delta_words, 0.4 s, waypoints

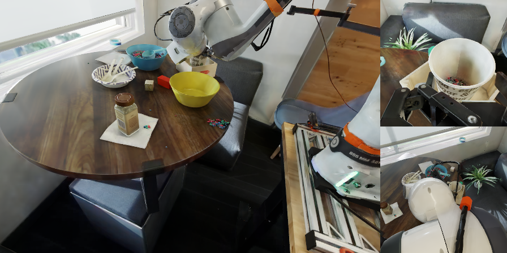R 71 278 783, 23 50 84, 96 0 -26, 88. Camera 371, 7 66 75, 99 -11 0

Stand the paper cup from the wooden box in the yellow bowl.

R left 1 down 12 away 17 tipleft 1 close 1
